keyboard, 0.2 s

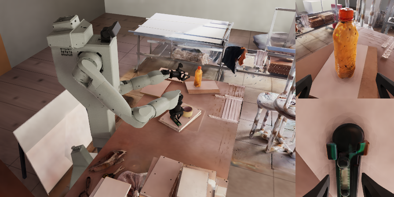R 214 1252 1553, -1 100 -1, 90 1 44, 44. L 349 1146 2057, 92 21 33, 34 0 -94, 89. Camera 1307, 0 56 83, 100 0 0

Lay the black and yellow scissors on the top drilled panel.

R> a7 r22 s6 q1
